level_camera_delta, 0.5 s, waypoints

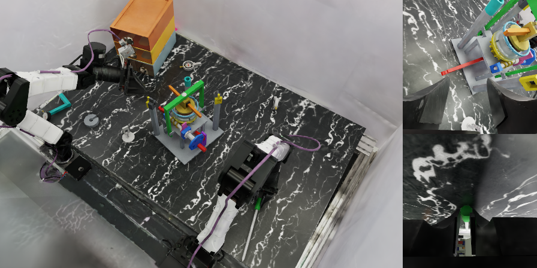R 205 1094 412, -7 97 -24, 94 -1 -33, 16. L -200 946 777, 94 33 12, 28 -50 -82, 60. Camera 1105, 1 85 53, 100 -1 0

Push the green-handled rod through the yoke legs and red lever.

R499472500501500500484 L500500500500500500499
